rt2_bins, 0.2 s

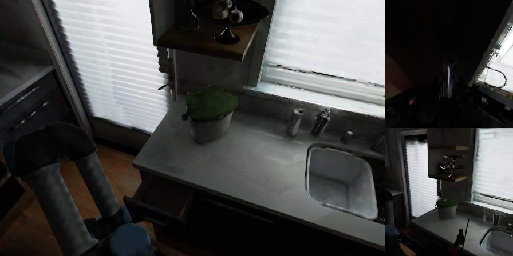R 184 130 -72, 70 -66 -29, 40 3 91, 13. Camera -204 -311 1029, 65 30 -70, 42 -91 0

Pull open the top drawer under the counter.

0 128 128 128 127 127 129 129
